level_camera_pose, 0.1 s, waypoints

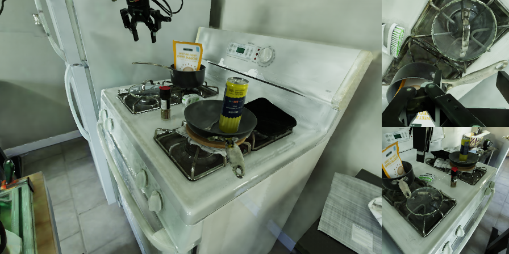R -164 98 757, 8 97 22, -95 0 33, 71. Camera 341, 2 53 85, 100 -4 0
R459524439508597522405500533071

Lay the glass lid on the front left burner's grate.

R459526438507598519406500533070
